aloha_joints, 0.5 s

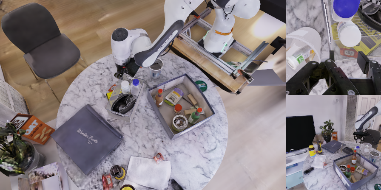R joints 8 35 -26 -103 14 137 47, 630 -197 165, -1 -9 -100, 95 32 -3, 45. Camera 953 323 1073, -31 -34 -89, -73 68 0
[0.131, 0.615, -0.453, -1.798, 0.239, 2.386, 0.816, 0.51]

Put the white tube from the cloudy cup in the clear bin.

[0.282, 0.441, -0.681, -2.193, 0.322, 2.701, 1.377, 0.51]
